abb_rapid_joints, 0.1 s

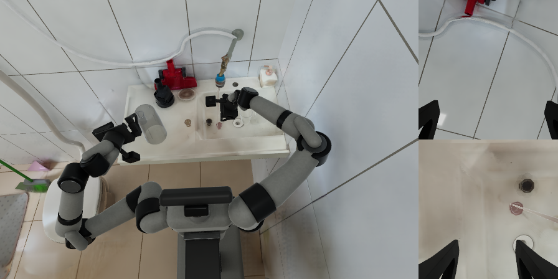R joints -93 52 -80 -102 38 31 -57, 444 -102 158, 8 34 -94, 100 -3 7, 49. L joints 32 75 126 -136 22 -46 -83, 277 245 396, 93 -1 -38, -12 94 -31, 89. Camera -142 -41 1028, 47 1 -88, -3 -100 -2
T_ROB_R: MoveAbsJ [-93.3,52.4,-80.5,-101.8,38.1,31.4,-56.7], vmax, fine, tool0;
T_ROB_R: g_MoveTo 48.8;
T_ROB_L: MoveAbsJ [32.0,74.9,126.2,-136.1,22.2,-45.5,-83.0], vmax, fine, tool0;
T_ROB_L: g_MoveTo 88.8;

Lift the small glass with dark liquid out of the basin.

T_ROB_R: MoveAbsJ [-82.7,44.8,-78.0,-91.4,36.6,26.6,-54.3], vmax, fine, tool0;
T_ROB_R: g_MoveTo 49.6;
